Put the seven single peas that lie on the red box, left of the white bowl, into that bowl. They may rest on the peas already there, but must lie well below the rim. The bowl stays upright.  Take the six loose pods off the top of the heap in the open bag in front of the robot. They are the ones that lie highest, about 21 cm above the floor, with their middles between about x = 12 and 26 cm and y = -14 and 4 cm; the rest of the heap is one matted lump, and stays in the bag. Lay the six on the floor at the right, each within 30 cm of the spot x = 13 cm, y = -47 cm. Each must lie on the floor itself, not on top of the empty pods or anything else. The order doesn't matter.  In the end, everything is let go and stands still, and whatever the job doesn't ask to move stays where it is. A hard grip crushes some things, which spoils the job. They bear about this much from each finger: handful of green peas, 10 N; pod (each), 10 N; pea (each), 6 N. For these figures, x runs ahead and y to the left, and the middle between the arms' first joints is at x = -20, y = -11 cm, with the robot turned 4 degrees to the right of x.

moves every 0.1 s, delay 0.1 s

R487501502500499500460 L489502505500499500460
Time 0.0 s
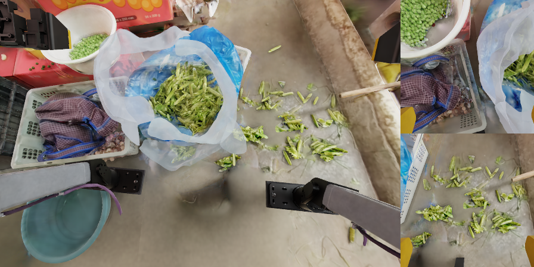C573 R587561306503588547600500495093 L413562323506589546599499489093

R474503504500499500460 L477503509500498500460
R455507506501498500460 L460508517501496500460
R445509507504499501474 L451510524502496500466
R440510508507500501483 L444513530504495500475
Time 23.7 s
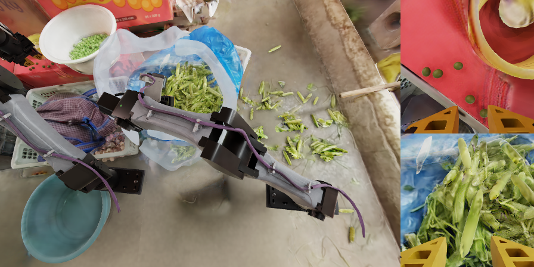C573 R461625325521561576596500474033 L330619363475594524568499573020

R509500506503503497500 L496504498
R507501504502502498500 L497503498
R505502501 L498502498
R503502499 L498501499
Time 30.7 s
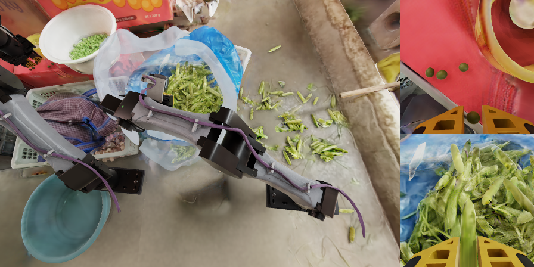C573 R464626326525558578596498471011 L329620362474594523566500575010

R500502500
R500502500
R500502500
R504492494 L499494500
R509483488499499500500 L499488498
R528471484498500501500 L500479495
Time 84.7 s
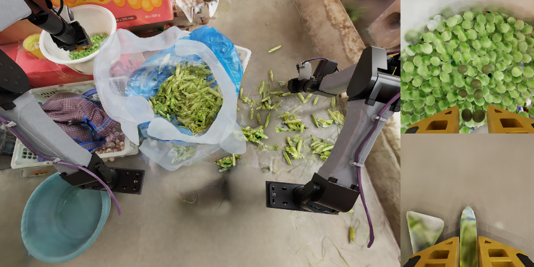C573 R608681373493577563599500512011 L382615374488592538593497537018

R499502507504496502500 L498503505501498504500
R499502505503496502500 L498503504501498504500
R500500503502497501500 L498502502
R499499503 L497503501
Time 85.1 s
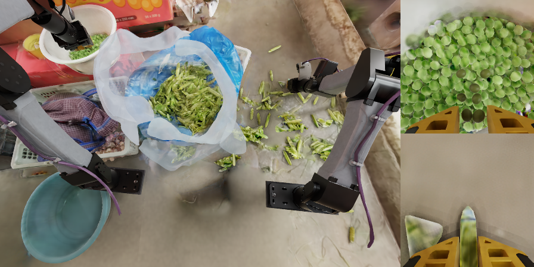C573 R608682374490576565599501515011 L382615375485591539593499538018

L499503500
hold
L500502500
L501502499
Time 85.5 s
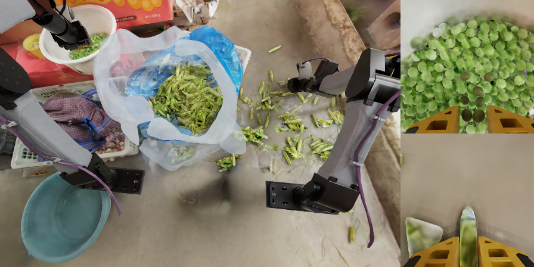C573 R607682374489575565599501516011 L381615375483590539592501539018

L501502499
L501502499
L501502499
L501502499
L501502499
L501502500
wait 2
R500501499500500500517 L501501500499501499510
R500501499500500500517 L501501500499501499510
R500500499500500500511 L501501500499501499507
hold
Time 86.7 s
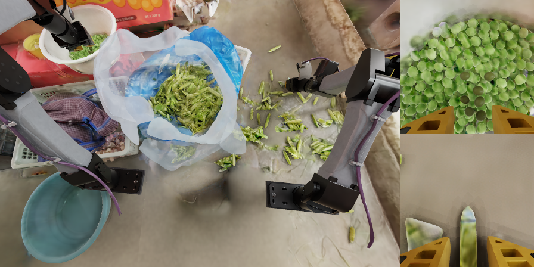C573 R607682374489575565599501516027 L381615375483590539592501539027

hold
hold
R497487499 L500495499
R494474499 L500488499
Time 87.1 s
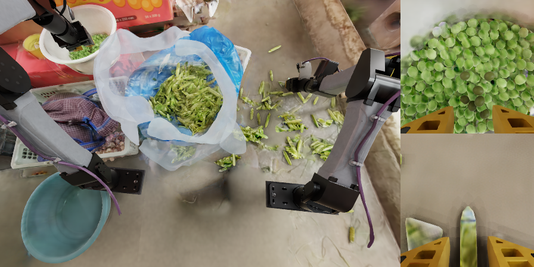C573 R607682374489575565599501516028 L381615375483590539592501539027

R486453494501501500500 L500479498
R480431492 L501472496
R469410494505502499500 L503465491
R462403496507503499500 L504459487
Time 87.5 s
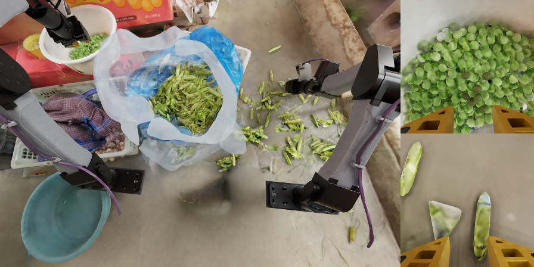C573 R603675370488576564599502517028 L381611375483591539592501539027

R454413489505505500500 L505454484
R450426482503506501500 L506448482
R448436478502508501500 L507446482
R447439476502509501500 L506445482503500501500
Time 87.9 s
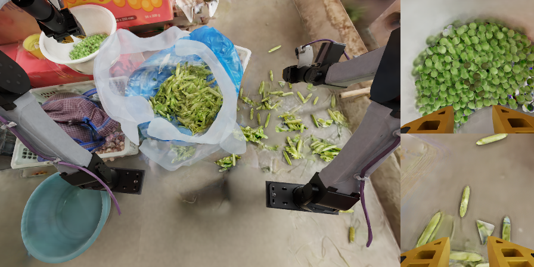C573 R587650368488572569598499518028 L382603373484592536592501539027

R446440477502510501500 L506449484503500501500
R445442477502510501500 L506454484
R445446478501511501500 L506461486
R445451476500512501500 L506464486
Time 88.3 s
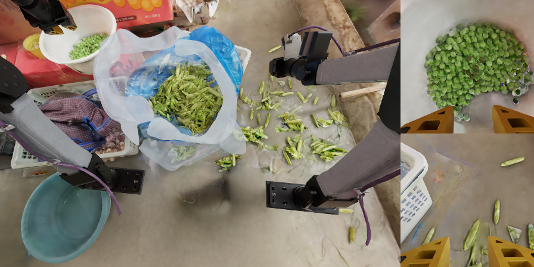C573 R565632364488568573598499518028 L383594370484592536592501539027

R446457476500513501500 L505468488503500501500
R446459477500513501500 L504470490504500501500
R445460482501514500500 L503473492504500501500
R444455488503514500500 L503474493505500501500
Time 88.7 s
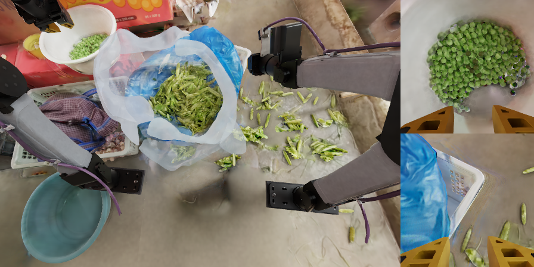C573 R541622358489567573599499516028 L383591369484592535592501539027

R442454492505514501500 L503474494505500501500
R442460491505514501500 L503475495505500501500
R443475490503514500500 L502476495505500501500
R443492489501514498500 L502475495505500501500
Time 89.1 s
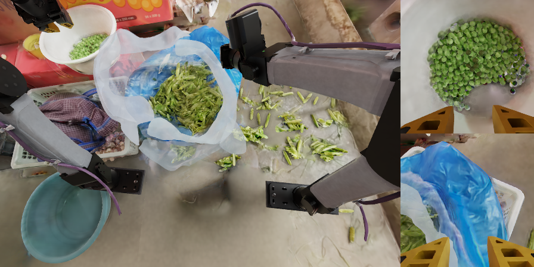C573 R515608357489561578599502513028 L383590368484592535592501539027

R444510487499514496500 L502478496505500501500
R444516486499514496500 L501484498504500501500
R447520487500513496500 L501494499
R450521489501513497500 L500503501
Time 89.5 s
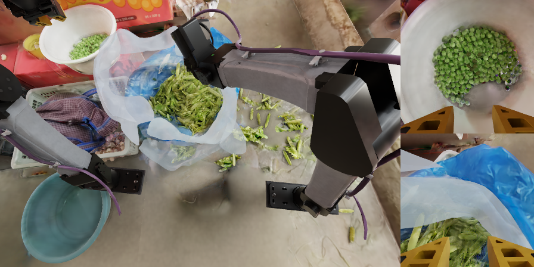C573 R486610353492560579600502509028 L384583367483590540592501539027

R461525493501512496500 L500506501
R470528496501511496500 L500506501
R486528501501511496500 L500506501
R496525506501510496500 L500506501
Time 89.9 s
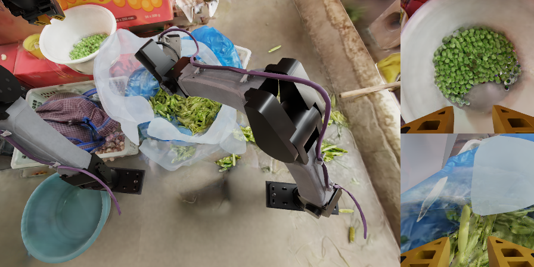C573 R470619352494560580600502505028 L384583367483590540592501539027

R504517506501509496500 L500506501
R506510505502507496500 L500505501
R509503502502506496500 L500505501
R510498501502506496500 L499505501
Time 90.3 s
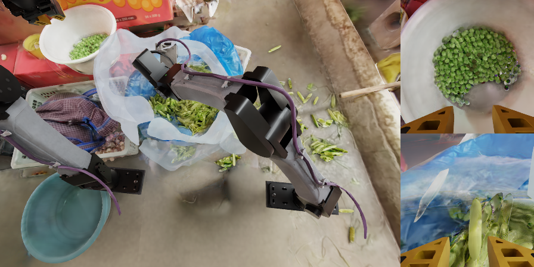C573 R467626354497560580600501502028 L384583367483590540592501539027

R510497501502505497500 L499505501
R509496501502505497500 L499505501
R509498500501505497500 L499505501
R509498500501505497500 L500505501
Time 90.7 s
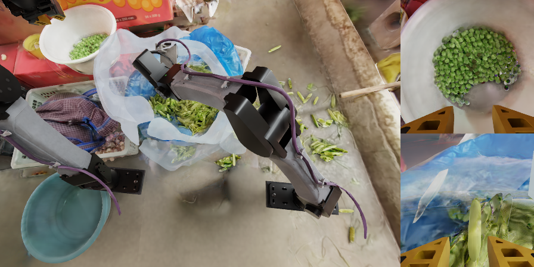C573 R467626354498560580600501502028 L384583367483590540592501539027

R509498500501504497500 L500505501
R507500499500503497500 L499504501
R505501499 L500503500
R503501499
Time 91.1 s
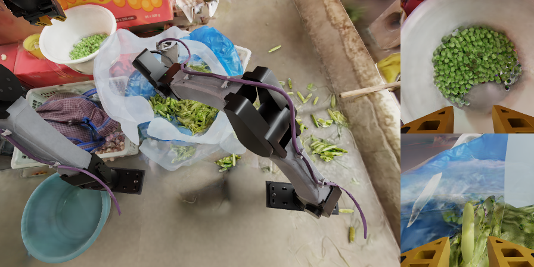C573 R469625354502559581600499498028 L384584367483590539592501539027

hold
hold
hold
hold
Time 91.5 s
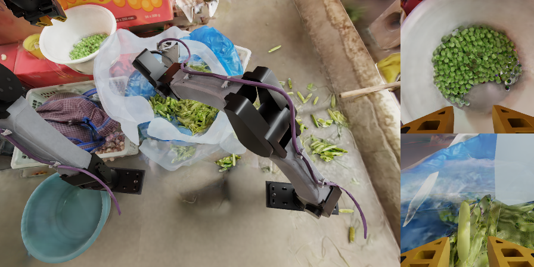C573 R470625354503559581600498497028 L384584367483591539592501539027

hold
hold
hold
L500498501
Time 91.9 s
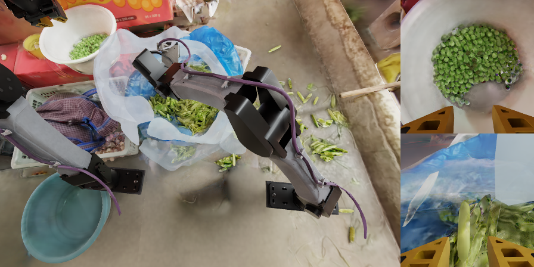C573 R470625354503559581600498497028 L384585367483591538592501539027

L500498501
R499506505 L499498501
R499510508500501501500 L500498501
R499514510 L500498501
R499513509 L500498501
R501509510501501501500 L499498501
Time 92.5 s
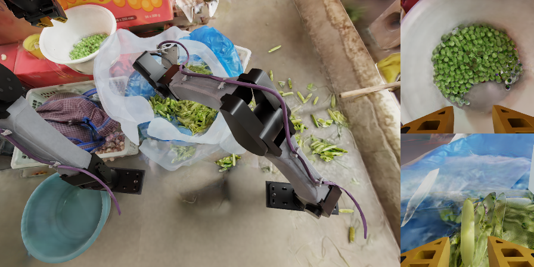C573 R469629355504560580600497497028 L384585367483591538592501539027

R501505511 L500498501
R501502513502502502500
R501502514502502502500 L500498501
R502503514502502502500
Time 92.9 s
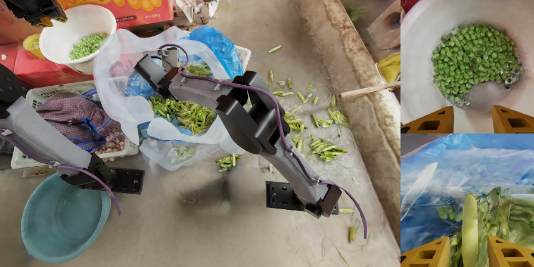C573 R468632356504560580600497497028 L384585367483591538592501539027

R504502511
R505501508
R505500507
R506500507
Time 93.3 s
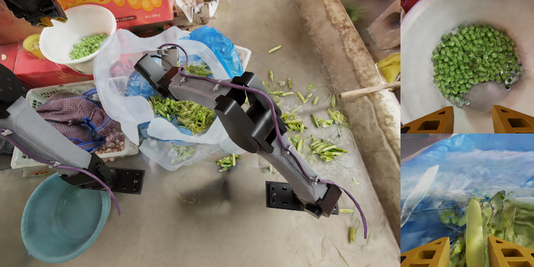C573 R468633357504559580600497496028 L384585367483591538592501539027

R505500507
R506501507
R505500507
R504500506
R501501503
R498501499
R497501498
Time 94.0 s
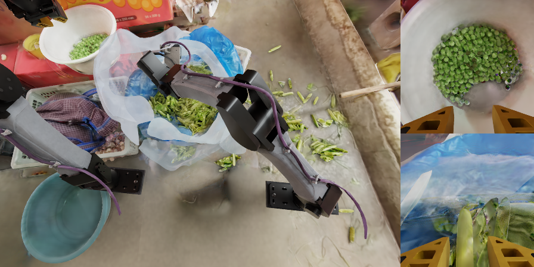C573 R470633360506559581600498494028 L384585367483591538592501539027

R497501498
R498501498
R498501497
R498501497
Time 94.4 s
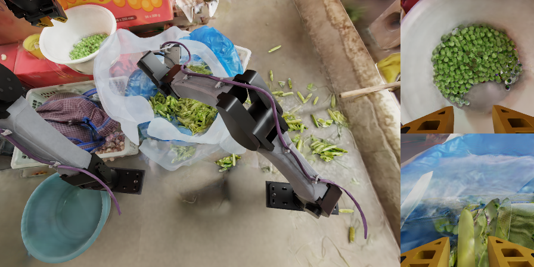C573 R470633360505559581600499494028 L384584367483591539592501539028

R499501498
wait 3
R501501499499500500482
R501501499499500500482
R501501499499500499490
hold
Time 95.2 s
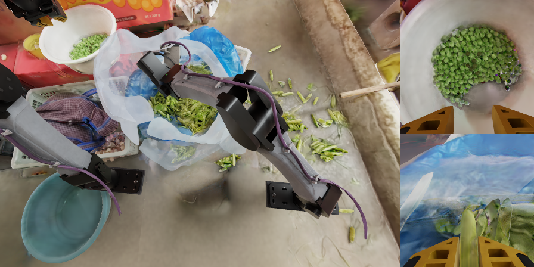C573 R470632360505558581600499494011 L384584367483591539592501539028

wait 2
R499487488
R497473477499499499500
R498473478
R498475480
R498475487
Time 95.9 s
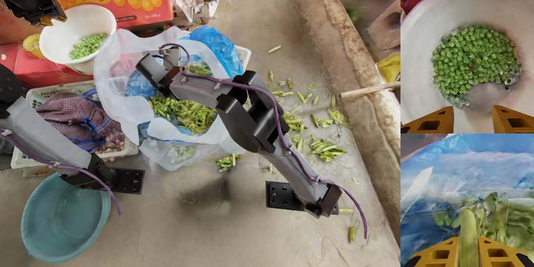C573 R469632357506559581600496495011 L384584367483591539592501539028

R500475492500500503500
R500475494500501503500
R500475494501500503500
R498476496501500504500
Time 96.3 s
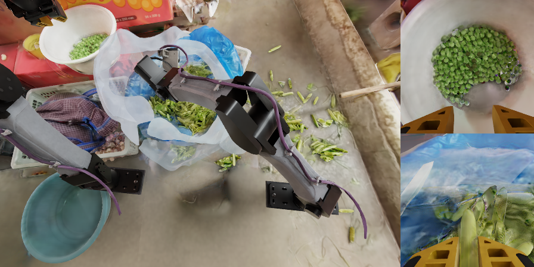C573 R470632355507560580600495495011 L384584367483591539592501539028

R497477498502500504500
R496482501502500504500
R497492502
R498500501
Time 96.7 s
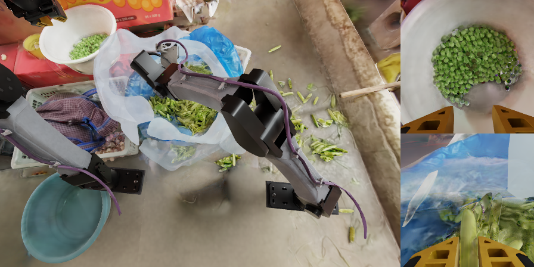C573 R469626354505559581600497495011 L384584367483591539592501539028

R499502501
R499502501
R499502501
R499502501
R499502501
R499502501
R499502501
R499502501
R499502501
R503492494
R506483487
R523471479499498500500
R537458473499496500500
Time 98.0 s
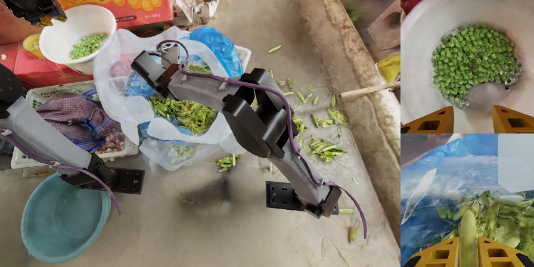C573 R471626352506560580600496496011 L384584367483591539592501539028

R550449472499494502500
R553446476500492504500
R558455478500490503500
R564467481499489501500
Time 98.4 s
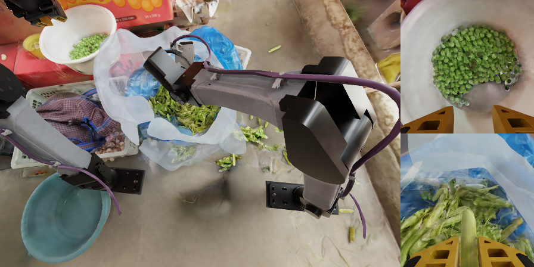C573 R486613340501564577600496502011 L384584367483591539592501539028

R567479480497488499500
R566486478497486499500
R564494477497484499500
R563501476496483499500
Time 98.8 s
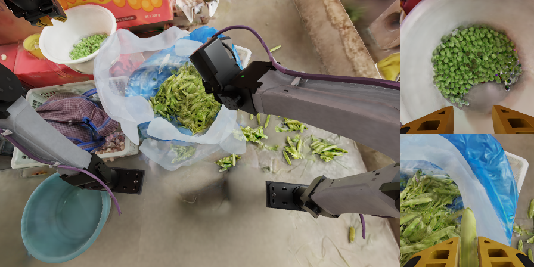C573 R514605330495568573599497511011 L384584367483591539592501539028

R560513477496482499500
R557523477496481498500
R552534477496479498500
R547540478497478499500
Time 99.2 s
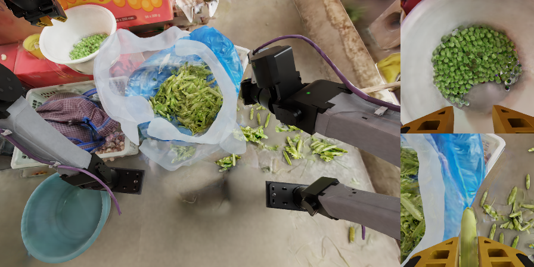C573 R535611323489573568598496520011 L384584367483591539592501539028

R542543480498477500500
R538545482499476500500
R533546484500476501500
R531547486502476501500
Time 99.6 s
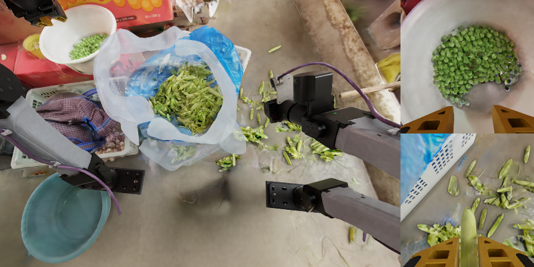C573 R554627314483580558595497531011 L384584367483591539592501539028

R528553486501476501500
R528557486501476501500
R525558488503476501500
R524558490506477501500
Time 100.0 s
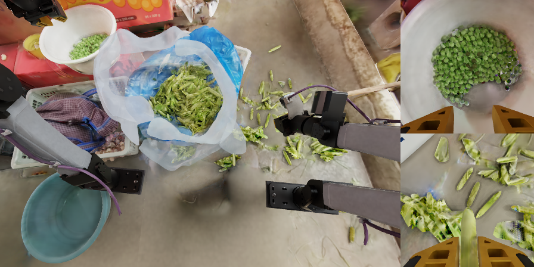C573 R568647307476584548591502542011 L384584367483591539592501539028

R519555493508478500500
R516553495508480500500
R511544503510483499500
R510538510511485499500
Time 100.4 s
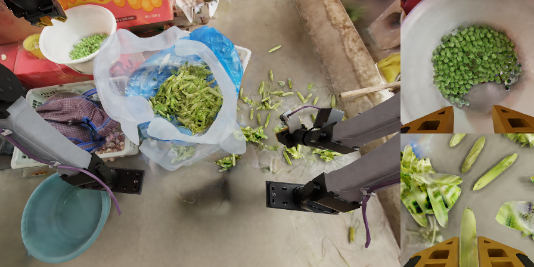C573 R577670301468586539584507554011 L384584367483591539592501539028

R505528510511488499500
R501524506508491501500
R497516502506493502500
R496511500505495503500
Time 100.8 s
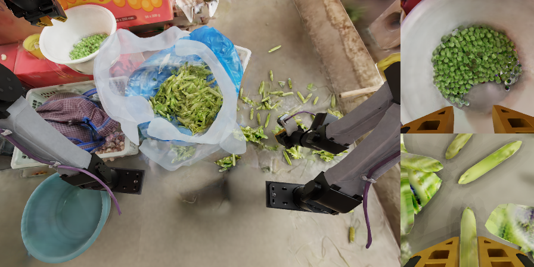C573 R579678303467585541580501560011 L384584367483591539592501539028

R495505498504496503500
R494503496503497503500
R493502495501497504500
R492503494501497504500
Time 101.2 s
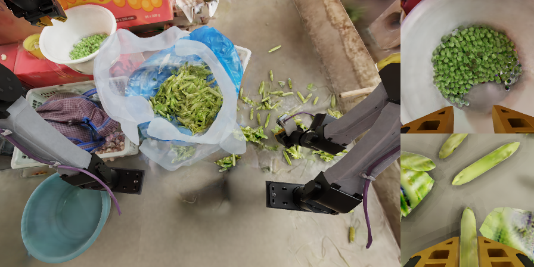C573 R580679305468584544579498561011 L384584367483591539592501539028

R492503492500497505500
R492503492500497505500
R493503493500498504500
R495502495
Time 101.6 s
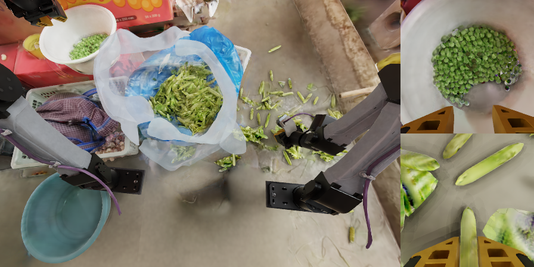C573 R579680304466583543578500562011 L384584367483591539592501539028

R496500497
R498499498
R499500498
hold
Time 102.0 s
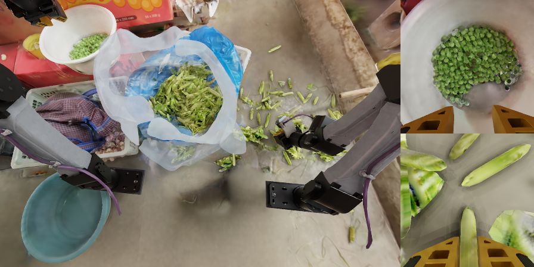C573 R578680304464582544577501563011 L384584367483591539592501539028

hold
hold
hold
R500500499499501500518
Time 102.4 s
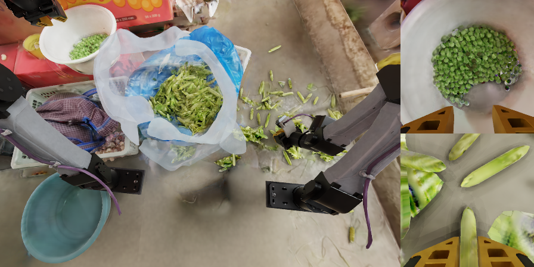C573 R578680304464582544577500563011 L384584367483591539592501539028

R500500499499501500517
R500500499499501500510
hold
hold
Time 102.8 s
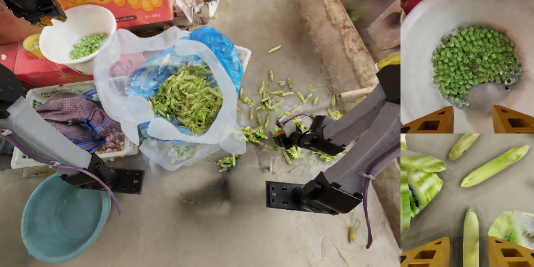C573 R578680304464582544577500563028 L384584367483591539592501539028

hold
R500487499
R499474500499503500500
R499452503498509499500
R501436509498515499500
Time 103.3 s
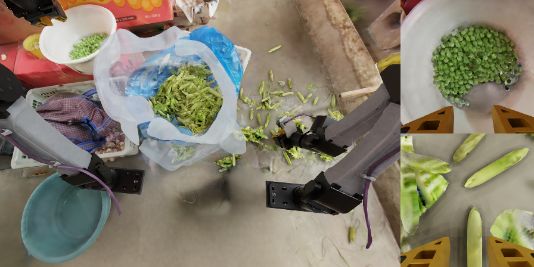C573 R578674304465582546579499561028 L384584367483591539592501539028

R501428511496522499500
R498429507492528501500
R497434505488533502500
R497439501485536503500
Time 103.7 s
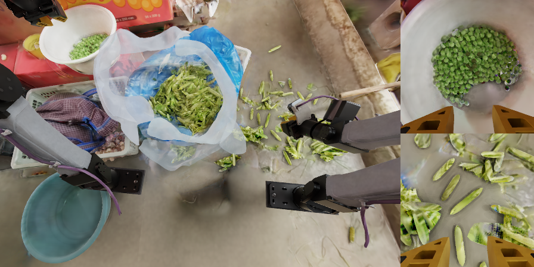C573 R578650310475580555588494548028 L384584367483591539592501539028

R501442502484536503500
R505438506486536502500
R507441504488532501500
R506446500489528500500
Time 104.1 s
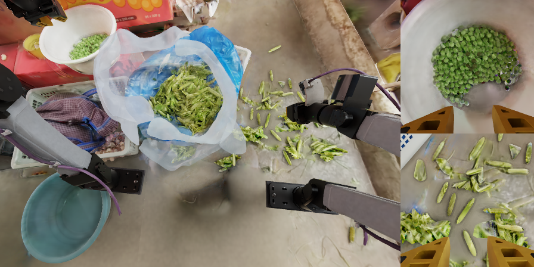C573 R576630315488583555598500522028 L384584367483591539592501539028

R507457496491521499500
R506463495493516498500
R506471495496511497500
R505474497498507497500
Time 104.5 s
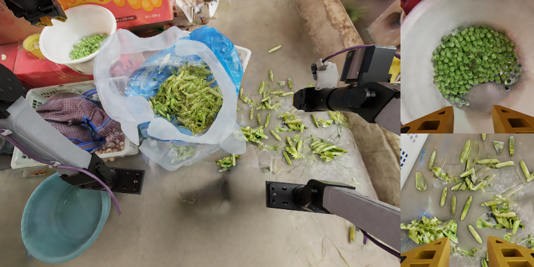C573 R576619316495587549600503504028 L384584367483591539592501539028

R504478499501505497500
R503479501502503497500
R503480503504503497500
R503479505504502496500
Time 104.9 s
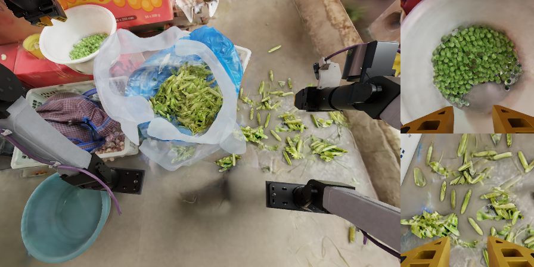C573 R577618314496589545600504501028 L384584367483591539592501539028

R503479506505502496500
R503479507505502496500
R503482506505501497500
R502489504503501498500
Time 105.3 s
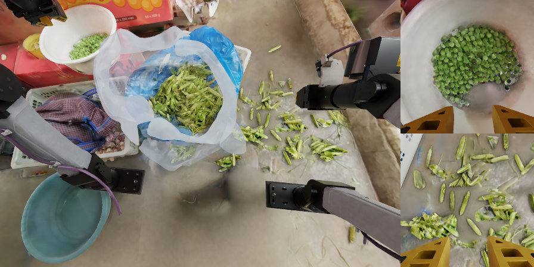C573 R577615315499588547600502500028 L384584367483591539592501539028

R501497500
hold
hold
hold
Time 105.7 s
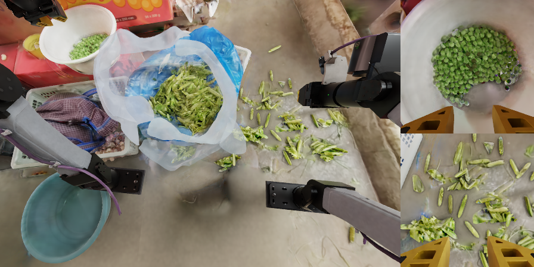C573 R577613315501588548600500499028 L384584367483591539592501539028

hold
hold
hold
hold
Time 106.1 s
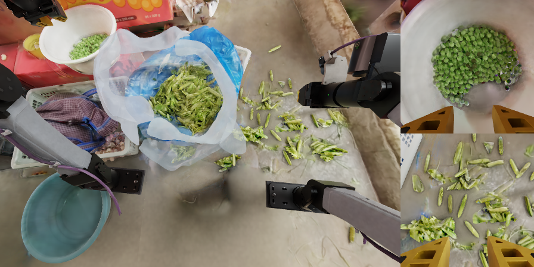C573 R577613315501588548600500499028 L384584367483591539592501539028

hold
hold
hold
hold
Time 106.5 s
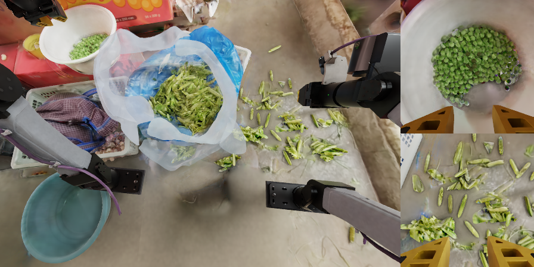C573 R577613315501588548600500499028 L384584367483591539592501539028

hold
hold
hold
